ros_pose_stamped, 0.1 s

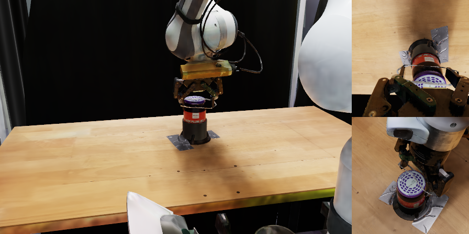R 651 103 112, 20 -7 -98, 3 100 -7, 83. Camera -320 298 435, 93 -12 -34, -13 -99 -1
pose: {position: {x: 0.6506, y: 0.1029, z: 0.1124}, orientation: {x: 0.013, y: 0.994, z: -0.035, w: 0.103}}
gripper: {position: 0.0833}

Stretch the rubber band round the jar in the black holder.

pose: {position: {x: 0.6720, y: 0.1063, z: 0.1085}, orientation: {x: 0.004, y: 0.999, z: -0.022, w: 0.033}}
